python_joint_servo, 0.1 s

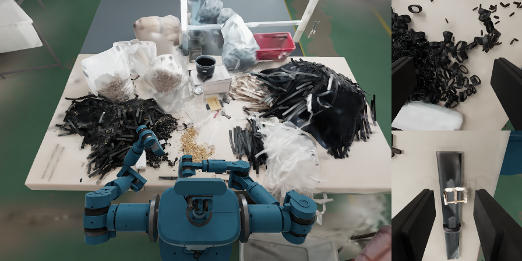R joints 149 -115 5 72 57 -89 3, 314 103 41, 0 16 -99, -100 0 0, 30. L joints -120 -93 128 -116 -26 127 6, 458 231 136, 10 -19 -98, -88 -48 0, 60. Camera -148 22 1396, 51 -1 -86, 1 -100 1
right.servo_j([2.594, -1.998, 0.092, 1.264, 0.993, -1.553, 0.060])
right.gripper.move(0.030)
left.servo_j([-2.090, -1.623, 2.234, -2.024, -0.461, 2.215, 0.108])
left.gripper.move(0.060)

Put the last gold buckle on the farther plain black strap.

right.servo_j([2.645, -1.952, 0.143, 1.379, 1.038, -1.686, 0.101])
right.gripper.move(0.060)
